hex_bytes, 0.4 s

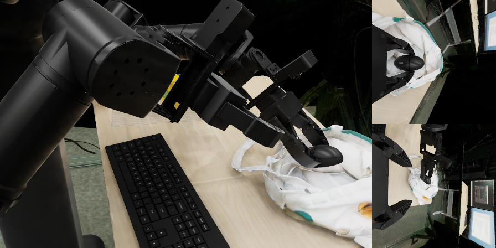R 125 323 540, 72 59 36, 42 3 -91, 94. L 270 468 658, 63 64 -45, -57 -1 -82, 54. Camera 553, 0 51 86, 100 0 0

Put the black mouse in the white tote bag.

8008008008008008000007AB811A037FC8037FACD0
